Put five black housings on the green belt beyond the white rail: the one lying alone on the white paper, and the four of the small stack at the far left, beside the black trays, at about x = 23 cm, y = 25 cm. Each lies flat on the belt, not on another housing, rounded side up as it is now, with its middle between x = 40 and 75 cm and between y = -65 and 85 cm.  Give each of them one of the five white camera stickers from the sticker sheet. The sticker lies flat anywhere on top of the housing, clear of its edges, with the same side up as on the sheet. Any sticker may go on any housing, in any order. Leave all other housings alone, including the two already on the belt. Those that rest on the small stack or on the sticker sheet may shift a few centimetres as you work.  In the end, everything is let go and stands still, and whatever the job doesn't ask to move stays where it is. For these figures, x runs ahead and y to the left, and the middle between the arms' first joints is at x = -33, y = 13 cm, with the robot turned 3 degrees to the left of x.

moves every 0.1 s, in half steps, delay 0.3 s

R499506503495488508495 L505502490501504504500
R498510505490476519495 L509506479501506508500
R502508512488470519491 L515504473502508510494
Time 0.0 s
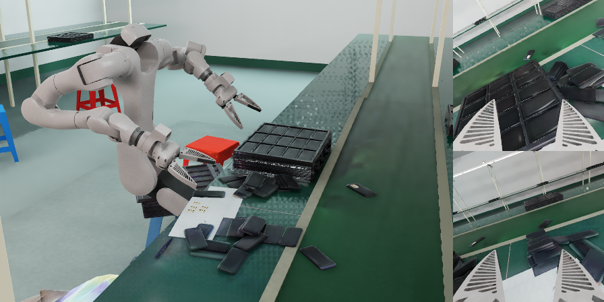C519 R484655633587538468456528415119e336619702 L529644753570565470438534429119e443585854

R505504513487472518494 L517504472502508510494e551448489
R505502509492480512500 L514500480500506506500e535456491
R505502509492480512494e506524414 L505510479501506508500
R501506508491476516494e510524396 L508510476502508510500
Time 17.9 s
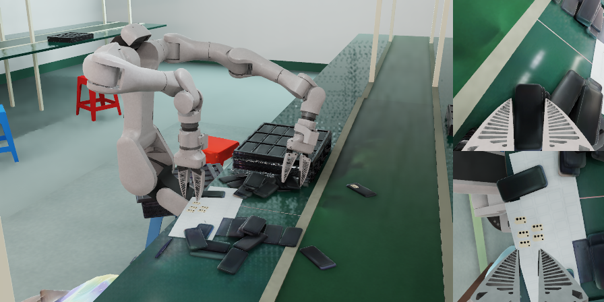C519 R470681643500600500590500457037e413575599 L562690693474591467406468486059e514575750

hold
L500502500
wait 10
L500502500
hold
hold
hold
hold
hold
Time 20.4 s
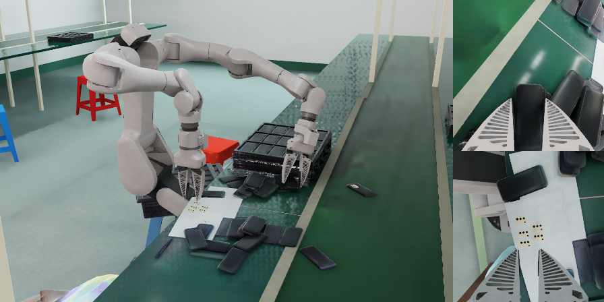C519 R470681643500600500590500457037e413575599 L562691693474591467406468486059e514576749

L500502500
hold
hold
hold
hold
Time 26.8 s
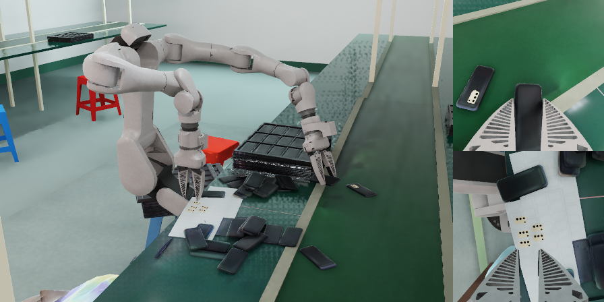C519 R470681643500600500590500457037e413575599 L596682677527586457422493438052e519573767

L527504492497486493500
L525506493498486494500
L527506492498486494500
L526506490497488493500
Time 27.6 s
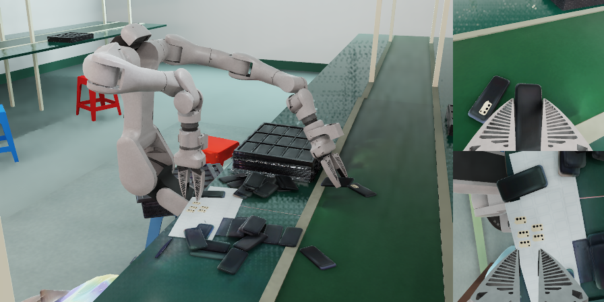C519 R470681643500600500590500457037e413575599 L608683675544581461434499425052e518579765

L509518490
L503516492
L502518495
L499522498
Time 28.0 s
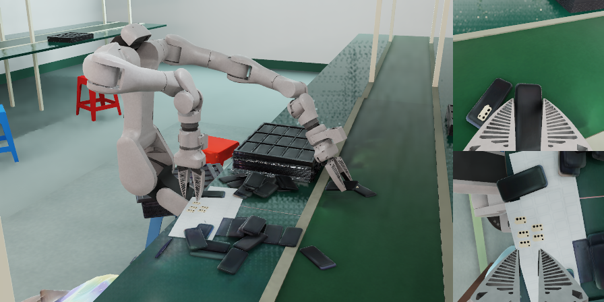C519 R470681643500600500590500457037e413575599 L612686673547580462438499422052e517581759

L498524501
L498524501
L498522501
L497516499
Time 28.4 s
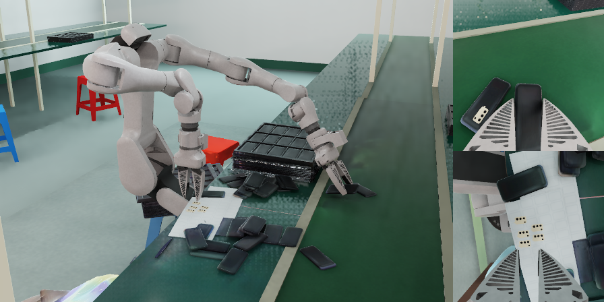C519 R470681643500600500590500457037e413575599 L612690673547580462438499422052e516583755

L496512500
L498510501
L498508501500502500514
L498506501500502500508
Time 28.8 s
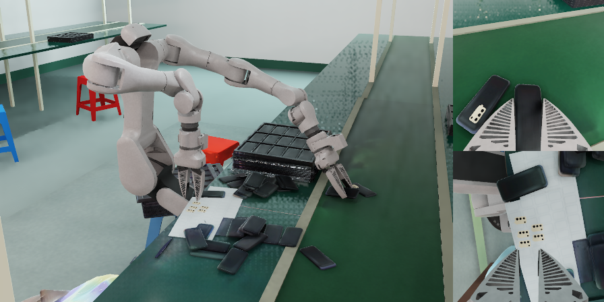C519 R470681643500600500590500457037e413575599 L612692673547580462438500422052e515584753

hold
hold
L500502504
L500502504
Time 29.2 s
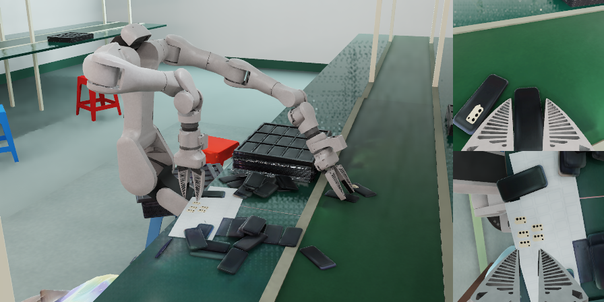C519 R470681643500600500590500457037e413575599 L612693672547580461437499422060e515584753

L500490504
L499476503
L499480503
L501478502
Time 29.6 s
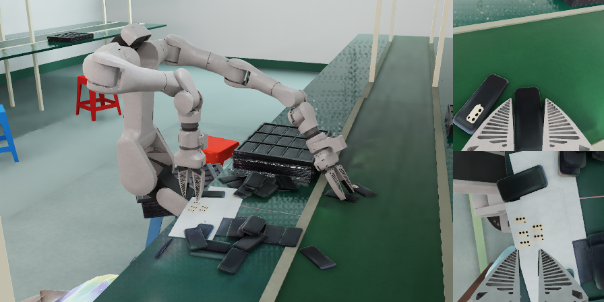C519 R470681643500600500590500457037e413575599 L612693673547580462437500422060e515584754

L500472500
L502464499
L501476502
L501490502
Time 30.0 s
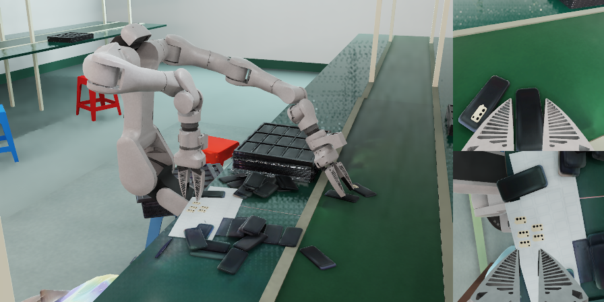C519 R470681643500600500590500457037e413575599 L612690673547580462437500422060e516583756

hold
hold
hold
hold
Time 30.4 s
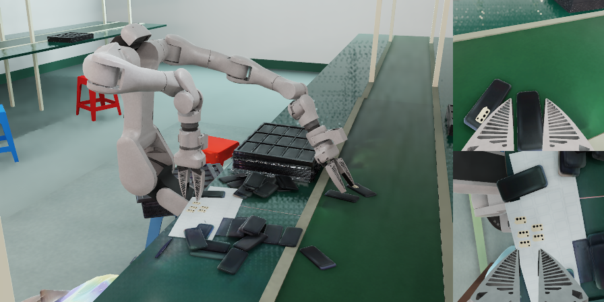C519 R470681643500600500590500457037e413575599 L612686673547580462437500422060e517581758

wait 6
L499500496e499498498
L493498492500506500500e499496498
L486496486500514500500e500492500
L477492479498522501500e500488500
L471492479501526502500e502486499
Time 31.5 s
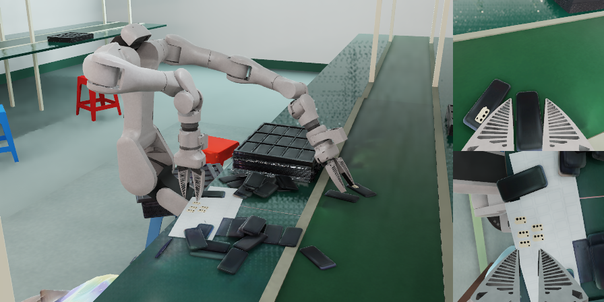C519 R470681643500600500590500457037e413575599 L611686672546580461436499423060e517580758

L463488480501530504500e500484500
L448498487503534507500e500482500
L439502502504536511500e501478502
L433502515507536512500e501476504
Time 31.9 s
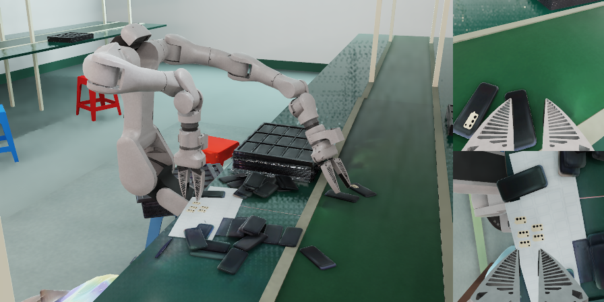C519 R470681643500600500590500457037e413575599 L605685668538581455425498434060e517578758

L427504528509536514500e502474506
L422502542511534517500e503476507
L422500555512532519500e501476508
L424500565512528521500e501476508
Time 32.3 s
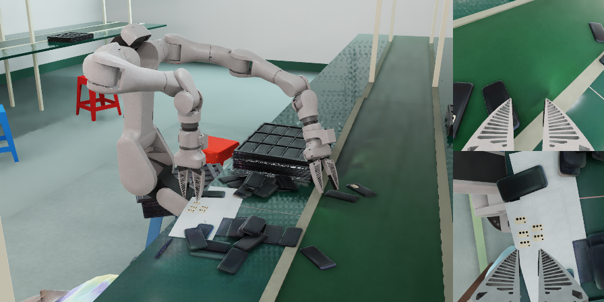C519 R470681643500600500590500457037e413575599 L591687669518585450411493455060e517575758

L430496569512524521500e500478506
L436492569512522519500e500480506
L446490565513518517500e501482508
L457488555509514514500e500486506
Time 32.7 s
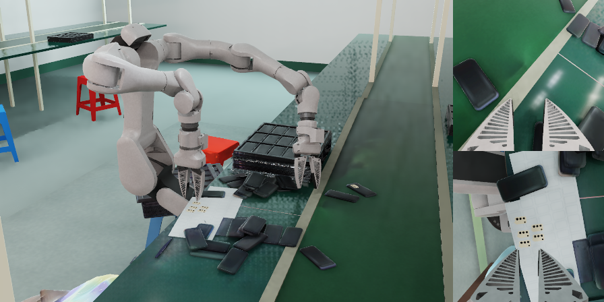C519 R470681643500600500590500457037e413575599 L574688680495590456405482474060e517570759

L466492545507508512500e500490504
L482492526505504507500e501494502
L495496508e501498502
L500500504
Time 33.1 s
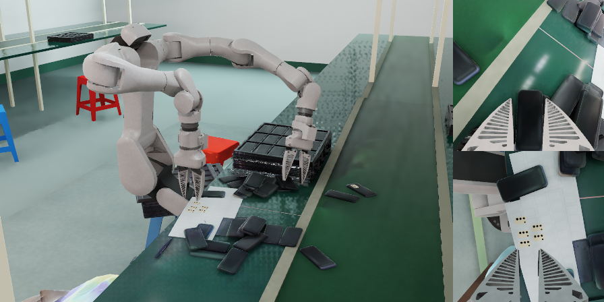C519 R470681643500600500590500457037e413575599 L562687693479591465405472483060e518567760

L500502504
L498504505
L498504505
L500504504
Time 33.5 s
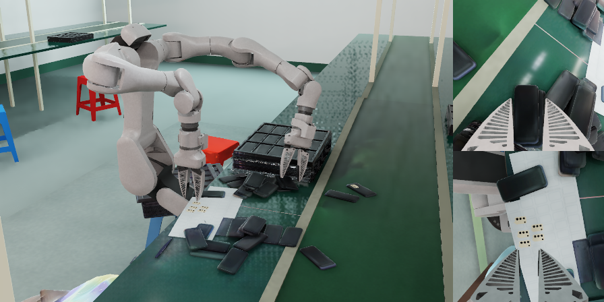C519 R470681643500600500590500457037e413575599 L561685694477591466406471484060e518567760

L501502502
L500502500
hold
hold
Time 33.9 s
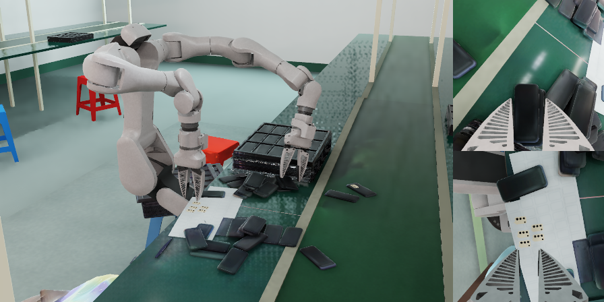C519 R470681643500600500590500457037e413575599 L561686695477591466406471484060e518567760

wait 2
L500508500
L501516497498502501500
L500518496
L500518496
L499512498
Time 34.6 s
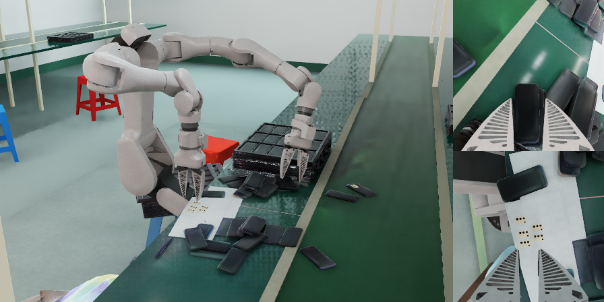C519 R470681643500600500590500457037e413575599 L561687695477591466406470484060e518568760

L499510498
L499510496e497508486
L497510497
L502504493
